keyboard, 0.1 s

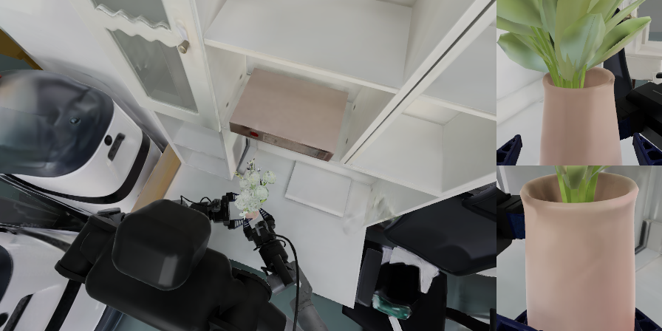R 10 962 217, -44 18 88, 89 0 45, 64. L 4 923 217, 99 -9 8, 9 0 -100, 80. Camera 1159, 0 92 40, 100 0 0

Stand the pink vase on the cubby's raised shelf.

R> x41 L> a1 f1 x1
